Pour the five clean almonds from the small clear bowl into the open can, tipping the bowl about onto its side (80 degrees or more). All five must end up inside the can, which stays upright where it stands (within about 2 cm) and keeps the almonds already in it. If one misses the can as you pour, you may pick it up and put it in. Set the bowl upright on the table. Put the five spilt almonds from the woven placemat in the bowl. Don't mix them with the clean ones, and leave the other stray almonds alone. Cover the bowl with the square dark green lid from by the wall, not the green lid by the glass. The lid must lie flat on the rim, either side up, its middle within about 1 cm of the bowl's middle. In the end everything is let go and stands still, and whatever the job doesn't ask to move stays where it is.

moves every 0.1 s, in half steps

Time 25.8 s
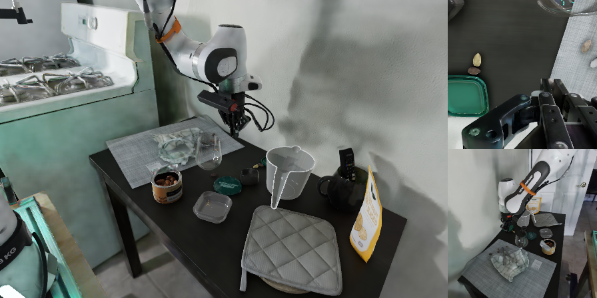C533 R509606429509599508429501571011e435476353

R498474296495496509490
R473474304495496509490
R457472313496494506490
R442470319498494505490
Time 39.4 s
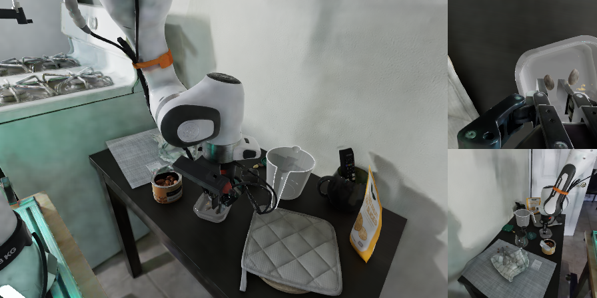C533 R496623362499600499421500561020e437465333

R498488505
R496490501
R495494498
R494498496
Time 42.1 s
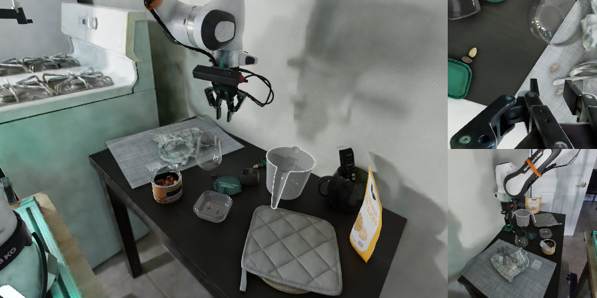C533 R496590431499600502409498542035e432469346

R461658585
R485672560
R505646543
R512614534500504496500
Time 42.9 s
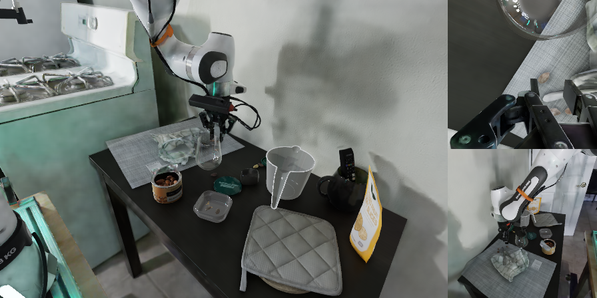C533 R492613438498600499409499541035e437481358

R504524520500504496500
R503526518
R500524517
R501520513
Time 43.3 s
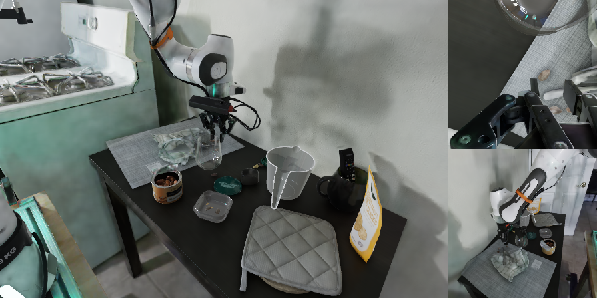C533 R492615439499600499409500542035e437483359

R501512508
R503504503
R504498499
R503494497
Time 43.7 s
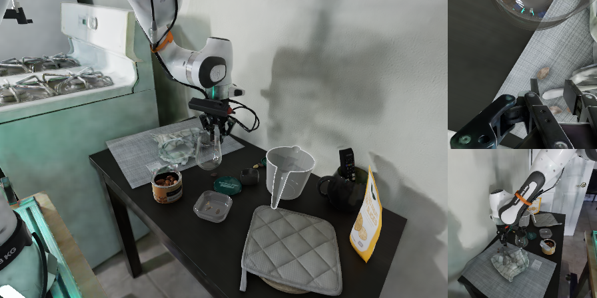C533 R493617441500600500410500543035e437484361

R502496495
R500496496
R499496496
R497496497
R497496497
R497496497
R499496496
R499496496
R499496496
R499496496
R497498497
R496498495
R496500495
R496500495
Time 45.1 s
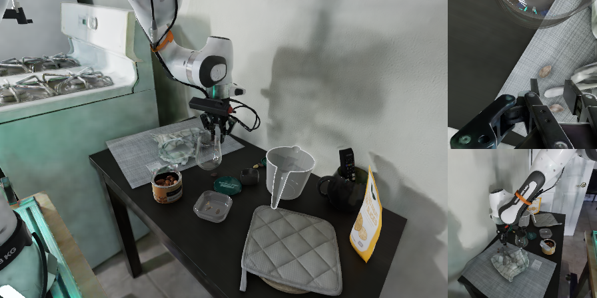C533 R493617441500600500410500543035e437484360

R497514493
R496528489
R496544489
R499558492
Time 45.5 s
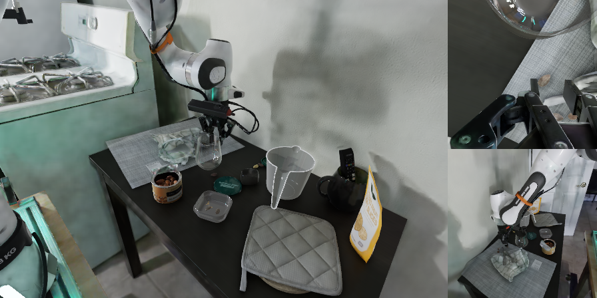C533 R492619438499600498410500543035e437484361

R504558500
R507554506
R511540511
R512526513
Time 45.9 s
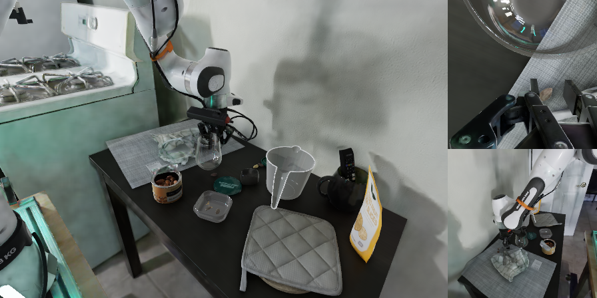C533 R491624437499600497410500543035e438486362

R512518514506500498500
R512514514506500498500
R512514514
R512514513
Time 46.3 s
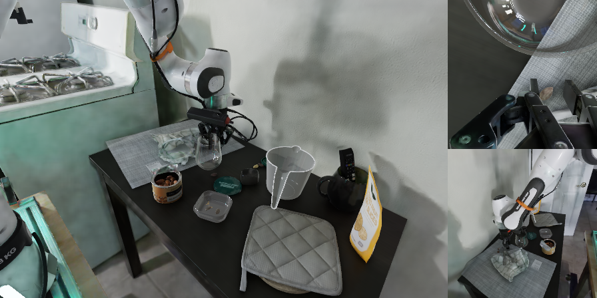C533 R491625438500600498410500543035e438487362

R509514511
R507512508
R505508507503500501466
R505504507503500501466
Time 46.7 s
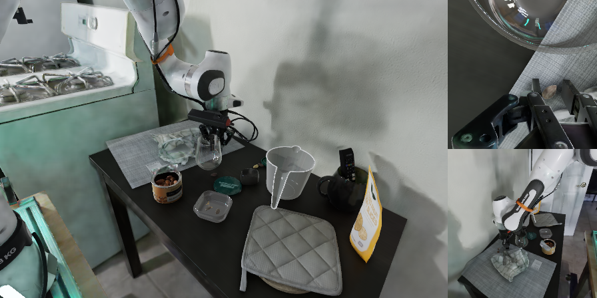C533 R492626438501600499410501543025e439488363

R501504504501500502470
R499504503501500502480
R496504501501498502487
R496504501501498502487
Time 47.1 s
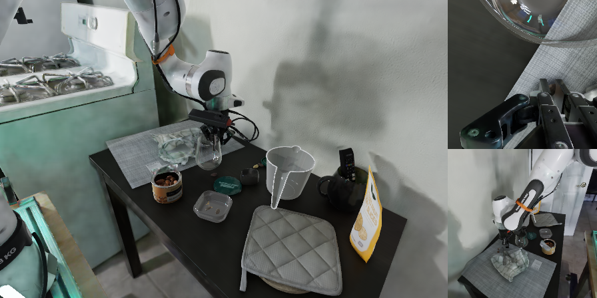C533 R493626439501600500410501543014e439488363

R496504501501500502487
R496504501
R496504501
R496504501
R496504501
R496504501
R496504501
R494504502
R496504501
R496504501
R496504501
R496504501
R496504501
R496486501
R496468501
R505420491
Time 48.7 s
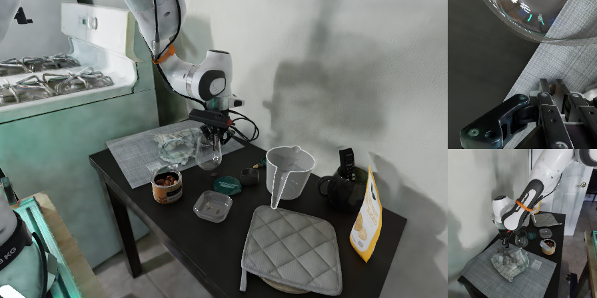C533 R493625439501600500410500543014e439487362

R515374479
R543352442499510503490
R567348404497518503490
R580388362497528503490
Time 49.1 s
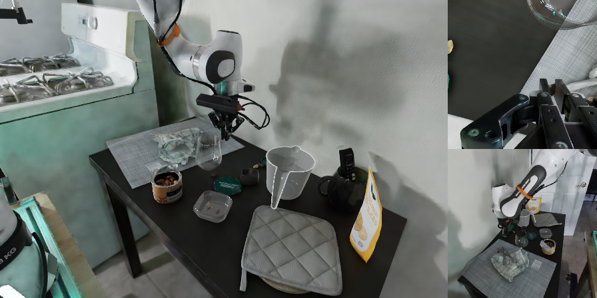C533 R503610435502600502412501547014e439481356

R581430336497536503490
R539464314495542504490
R499478306498546505490
R452478310499546503490
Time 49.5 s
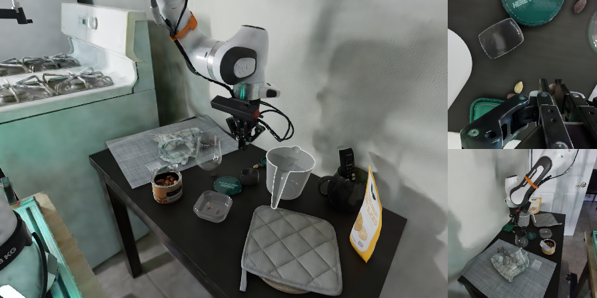C533 R514606410500600499422501563014e440474346

R422474316501548502490
R395472320502548499490
R383474321504548499490
R380498326504544499490
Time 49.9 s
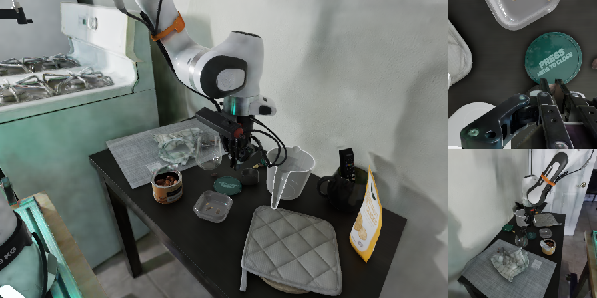C533 R505607385499600498438501578014e434465336

R383520332504540499490
R404552368504528499490
R425574405504520499490
R451566449504514499490
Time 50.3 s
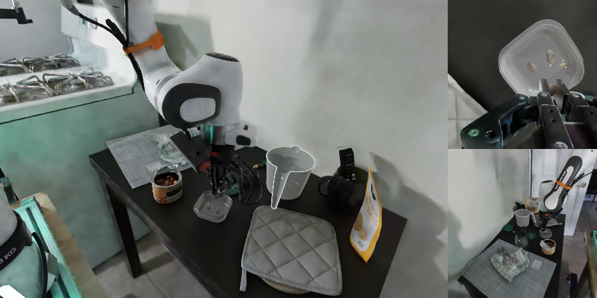C533 R494616366499600499448501586014e431462330

R471554477502508499490
R486530493
R493512499
hold
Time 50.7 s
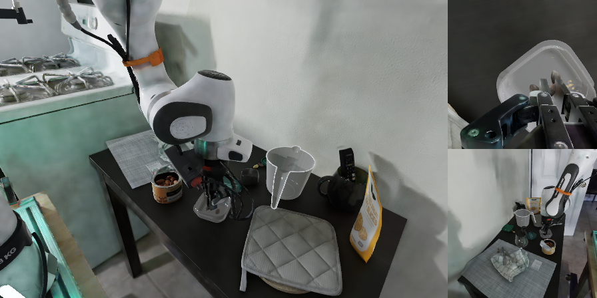C533 R491623364499600498450501587014e434464333

R499492503
R498490501504500499514
R498490501502500499508
R497490499502500499508
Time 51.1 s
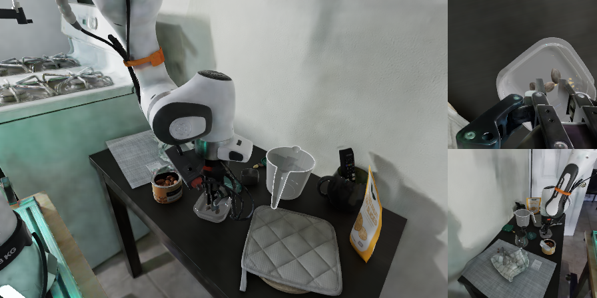C533 R492623364500600499450501587022e434464333

R495492498
R495492498
R492496497
R492498497
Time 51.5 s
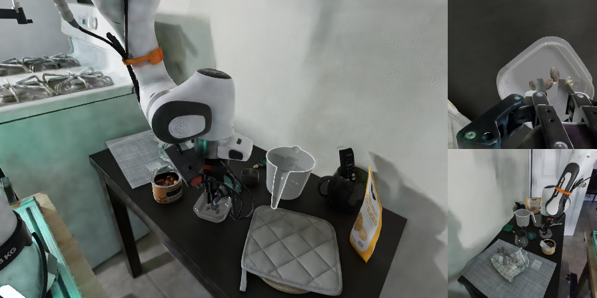C533 R492622364500600500451500587022e434464333

R495500498
hold
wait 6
R500480500
R500458500
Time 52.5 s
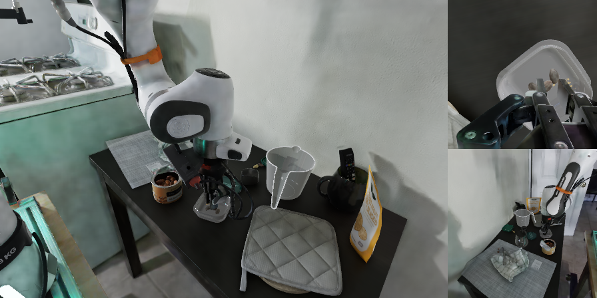C533 R491621364500600500450500587022e433463332

R514418524500502500500
R523382547499506503500
R544388594497516503500
R562406632496524501500
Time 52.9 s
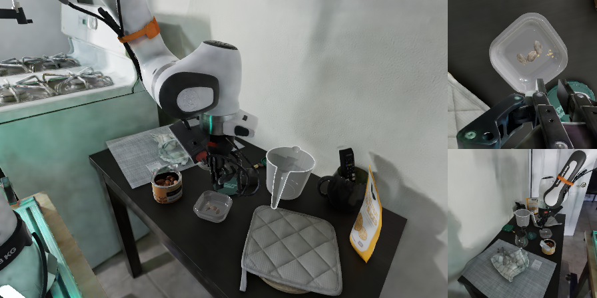C533 R495607373501600503453497588022e428460328

R576446657494532502507
R585484668490536502507
R581512679489540504505
R574530688489542504500
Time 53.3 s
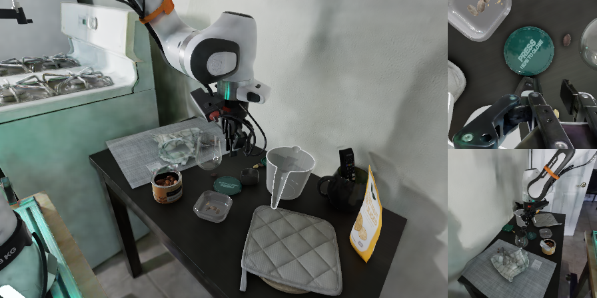C533 R505598397501600505468496595029e429463335

R543536698489544504500
R517536702491546504500
R476532697491546504500
R444528688491544504500
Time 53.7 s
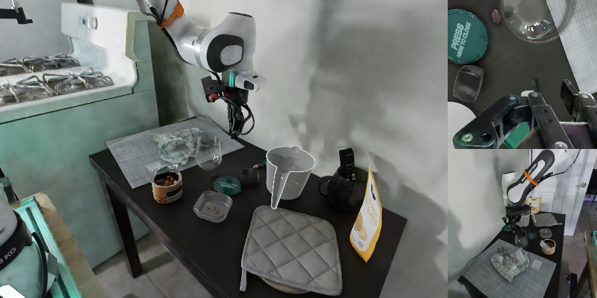C533 R505600426500600504487496599029e433473350

R423534678490542502500
R411540670492540501500
R424570638492532501500
R442596607492526501500
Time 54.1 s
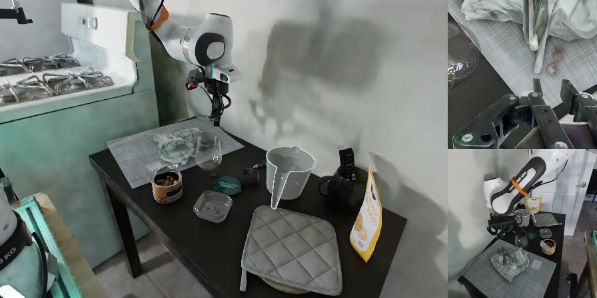C533 R492602448500600504502496600029e430480360

R473600562490518502500
R497594531491512499500
R510566515493510499500
R513540510495508498500
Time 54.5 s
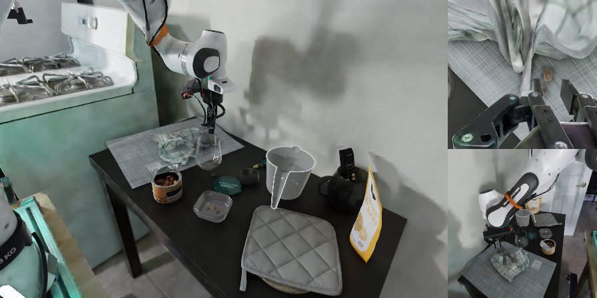C533 R488614455499600501506499600029e431489368

R512522508497508497500
R509514507497506497500
R509516505497506497500
R506518504497506497500
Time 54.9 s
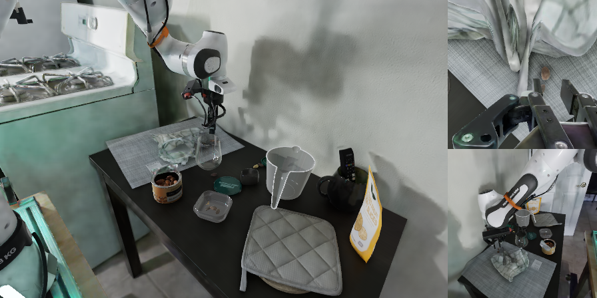C533 R488614456499600502507498600029e431490368

R505518502495504498500
R504514500
R504508500
hold
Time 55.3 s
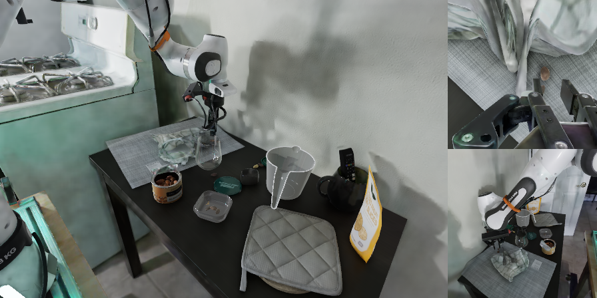C533 R489617456500600501509499600029e431492370

R499496496
R498494494
R498494494
R500496494
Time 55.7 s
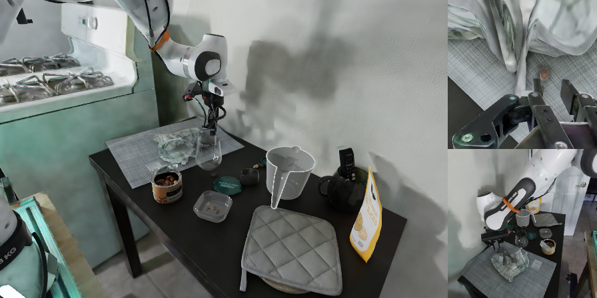C533 R489617456500600500509500600029e431492370

R500498494
R500498494
R499498496
R499498496
R499498496
R497498497
R497498497
R497498497
R497498497
R497498497
R497498497
R494510500
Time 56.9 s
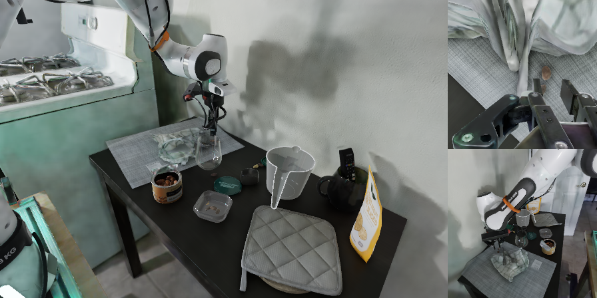C533 R489617456500600499509501600029e431492370

R491524504
R491542504
R492556507
R497556510
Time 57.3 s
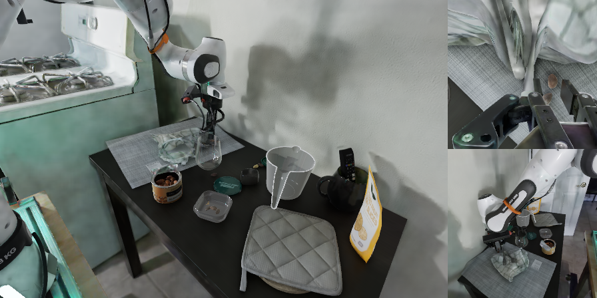C533 R487620454499600497509503600029e431493370

R503552514
R507540517506502498500
R507528519507502497500
R508518520507502497500
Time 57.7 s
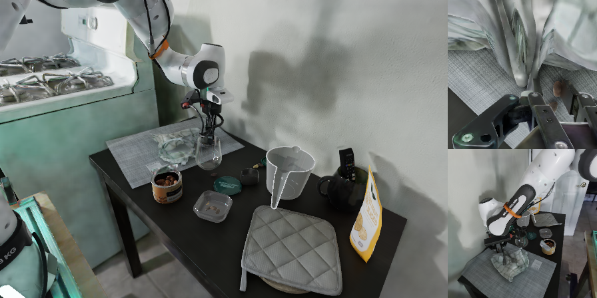C533 R487624453499600497509503600029e431495371

R506516521507500497500
R506514519506500498500
R506516519506500498500
R505514517
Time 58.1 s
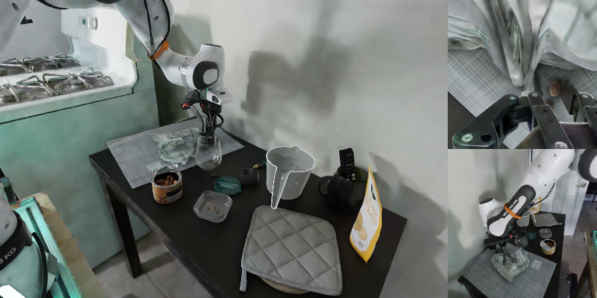C533 R487624455500600498509502600029e431495372

R505512513
R504512509503500501471
R503506507503500501471
R502500506501502502475
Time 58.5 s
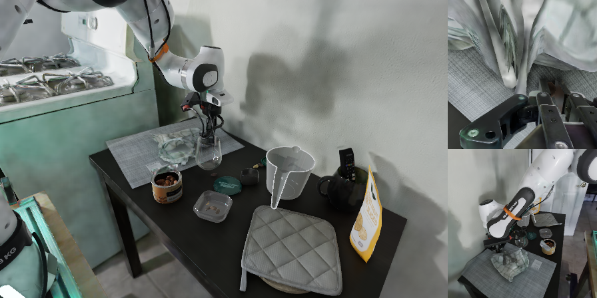C533 R487626456501600500509500600013e432496372

R501500502501502502486
R500500500501502502489
R499500498501500502489
R499500498499500503489
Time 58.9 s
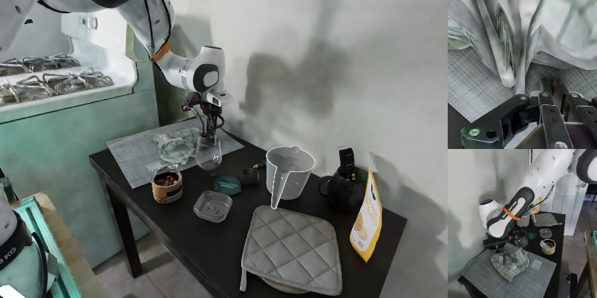C533 R488626456500600500510500600012e432496372

hold
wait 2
R497500497
R497500497
R497500497
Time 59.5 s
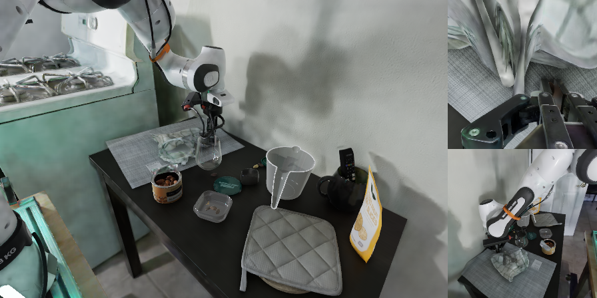C533 R488626456500600500510500599012e432497372

R497500497
R497500497
hold
hold
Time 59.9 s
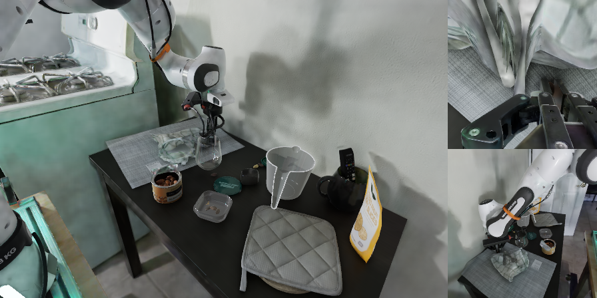C533 R488626456499600500510500600012e432496372

hold
R499482498
R499462498
R509414485
R521368472502498499490
R551354430501492497490
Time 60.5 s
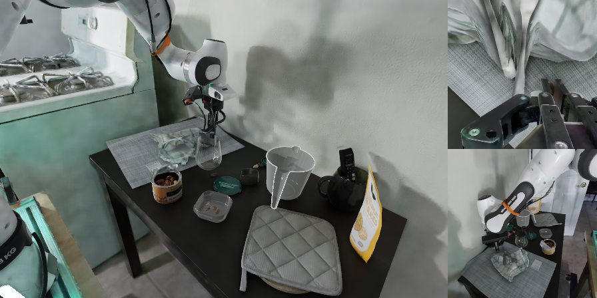C533 R489618456499600500509500600012e432493370

R575360388501486497490
R591402347499480498490
R598440325499476498490
R583468309499474496490
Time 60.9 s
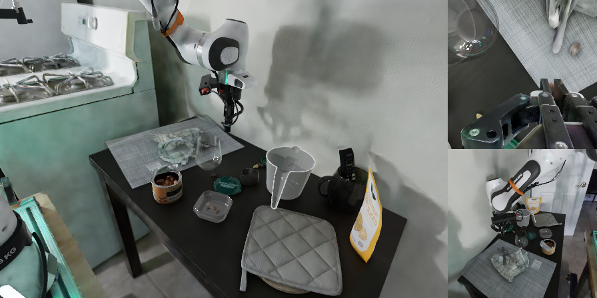C533 R504605438497600500500500600012e435482360

R567480307498472494490
R534482305501470493490
R506480306501468493490
R471478305503468492490
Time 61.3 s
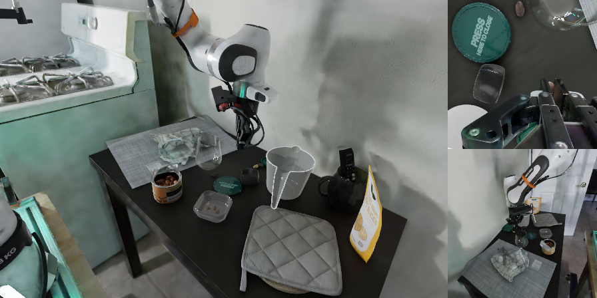C533 R512606411496600499486501599012e438474349

R447474306503468490490
R427476307504468490490
R415480310504470490490
R411500316505472491490
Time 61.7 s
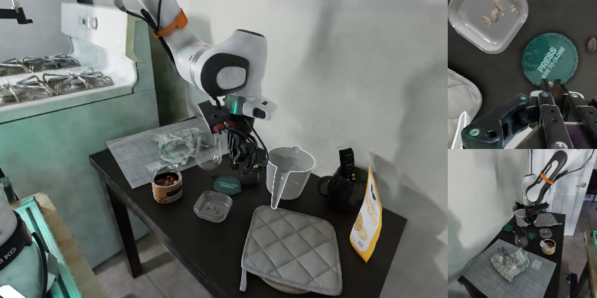C533 R505607384496600498472501596012e433465336

R411520322505474491490
R429552361505480491490
R446576399504486490490
R469570445504492490490
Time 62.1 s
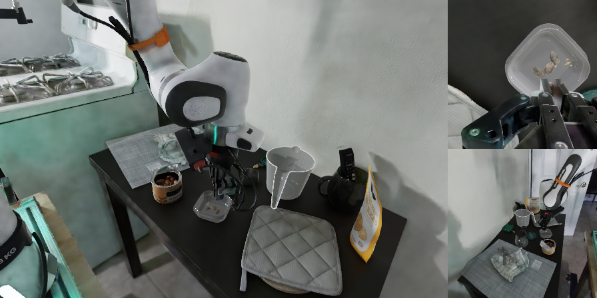C533 R494615363496600498464500593012e431461329

R487558479503496492490
R501534497503498492490
R509514505503498492490
R513500506503500492490
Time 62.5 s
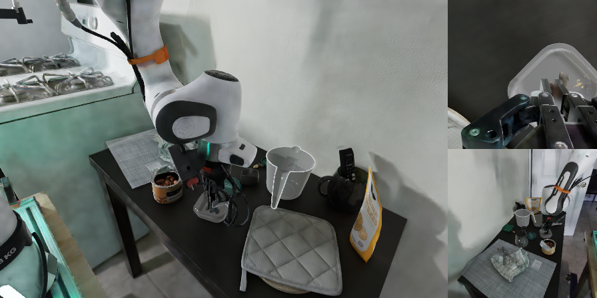C533 R492622361496600498462500593012e434464332

R515494505505500491490
R517492504505500491514
R515492505503500492508
R509494501501500493508
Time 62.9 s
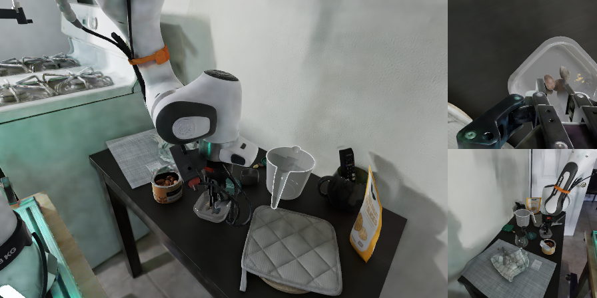C533 R493622361498600499462500593020e435464332

R503496501
hold
R497498497
R495498498
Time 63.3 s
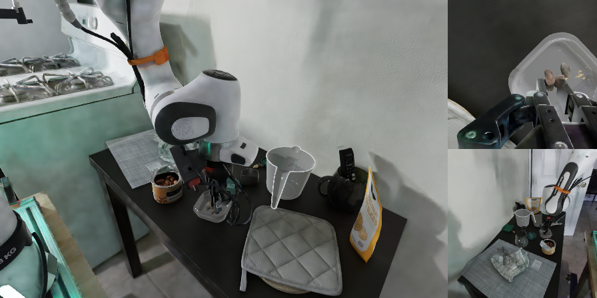C533 R494622361500600500462500593020e435464332

R496496500
R497496499
R497496499
R499496498
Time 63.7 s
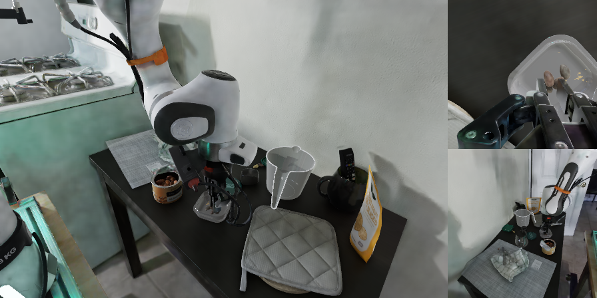C533 R494622361500600500462500592020e434464332

R499496498
R500496500
hold
hold
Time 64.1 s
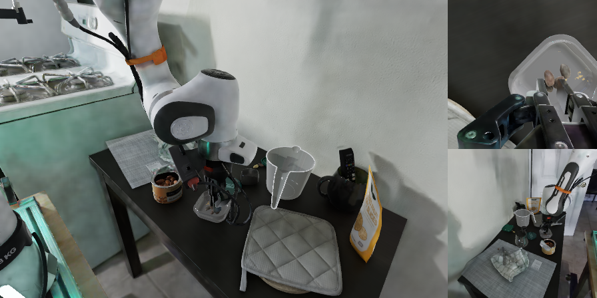C533 R494621361500600499462501593020e434464332

hold
hold
hold
R500480500
R500460500
